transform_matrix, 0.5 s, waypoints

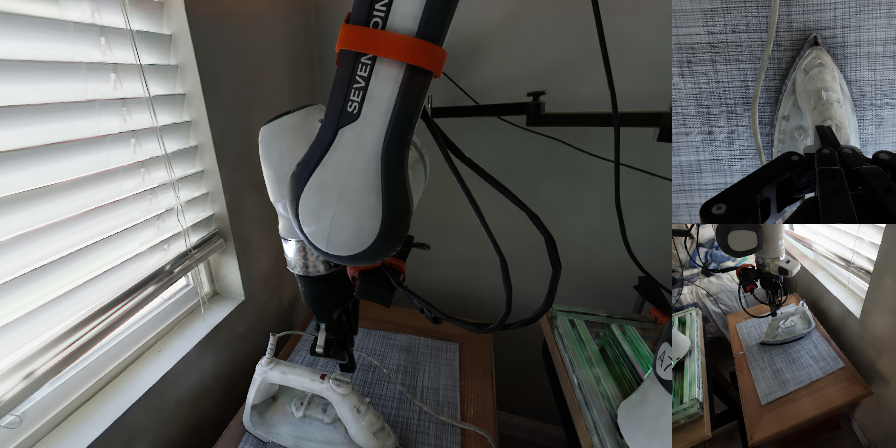R 383 -11 152, -13 0 -99, 3 100 0, 0. Camera 263 318 516, 32 -86 -39, -94 -32 -6
matrix: -0.990 0.032 -0.134 0.383 0.031 1.000 0.004 -0.011 0.134 0.000 -0.991 0.152; gripper: 0.000

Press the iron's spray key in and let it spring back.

matrix: -0.992 0.021 -0.128 0.385 0.021 1.000 0.003 -0.013 0.128 0.000 -0.992 0.152
